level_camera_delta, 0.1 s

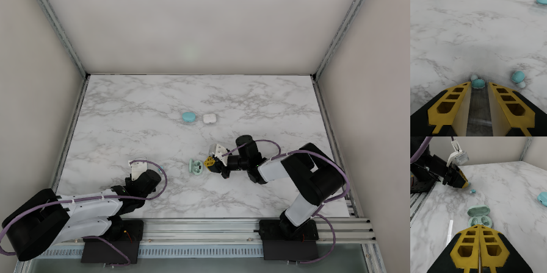R 16 889 397, -90 41 15, 16 1 99, 0. L -228 941 374, -9 67 74, 99 2 11, 27. Camera 956, 1 86 50, 100 -1 0

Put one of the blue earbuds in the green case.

R500500500 L501505498498502498499
